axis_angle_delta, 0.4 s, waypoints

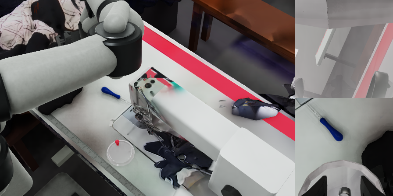R 367 48 229, -1 0 -100, -87 50 1, 29. L 413 127 183, 93 -37 -8, -24 -41 -88, 69. Camera -10 -506 1034, 39 37 -84, 67 -74 -1

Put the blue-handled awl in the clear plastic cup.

right position: -1.8 -3.6 1.1; rotation: -0.14 0.00 -0.99 6.6; gripper: 3.0
left position: 0.1 0.2 0.1; rotation: -0.55 0.82 -0.13 0.4; gripper: 6.7
